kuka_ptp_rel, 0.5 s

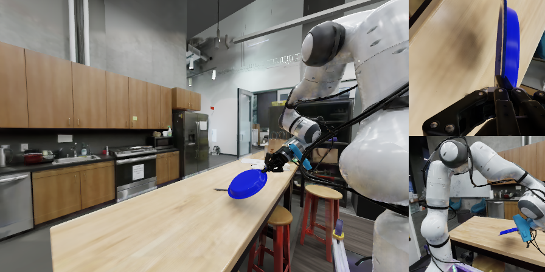R joints -47 12 -21 -125 54 105 -53, 341 -364 169, 56 52 -64, 46 45 76, 3. Camera 151 391 393, 61 -79 -6, -79 -62 2

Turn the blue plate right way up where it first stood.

PTP_REL {A1 11.73, A2 -4.65, A3 9.31, A4 6.52, A5 -28.04, A6 8.71, A7 22.54}
GRIP(0.0)
